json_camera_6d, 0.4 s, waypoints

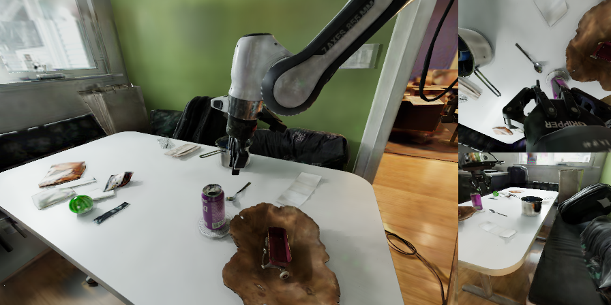R 16 45 582, -12 84 52, 17 54 -83, 39. Camera 447, -3 -90 -43
{"arm": {"position": [0.016, 0.045, 0.582], "rotation": [0.979, 0.013, 0.204, 0.165, 0.535, -0.828], "gripper": 0.039}}

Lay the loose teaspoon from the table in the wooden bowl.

{"arm": {"position": [0.030, 0.074, 0.651], "rotation": [0.731, -0.296, 0.615, 0.683, 0.334, -0.650], "gripper": 0.037}}
